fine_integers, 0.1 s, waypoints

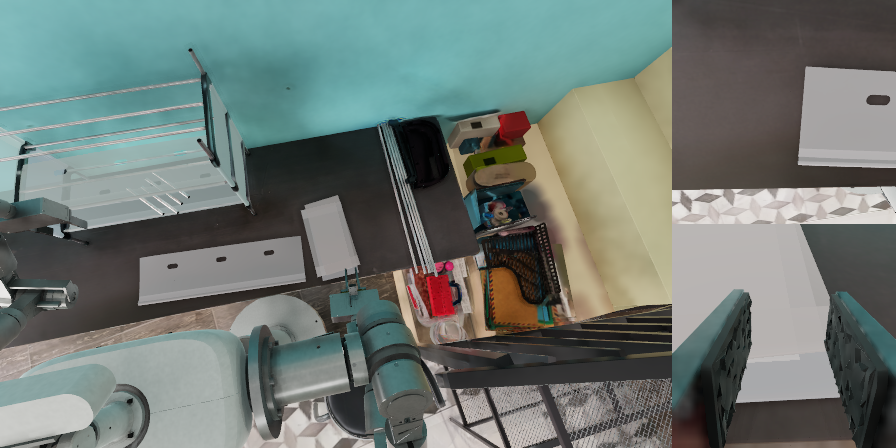R 219 -401 52, 90 -10 -41, -8 -99 8, 28. L 483 418 310, 3 -3 -100, 0 -100 3, 94. Camera 70 -319 1260, 27 -5 -96, -20 -98 0
21923,-40123,5222,25556,-367,16388,2789,48268,41815,31019,31110,5,494,9398

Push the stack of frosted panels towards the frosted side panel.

21631,-40086,3907,25471,-310,16408,2774,48224,41820,31016,31113,-4,471,9394
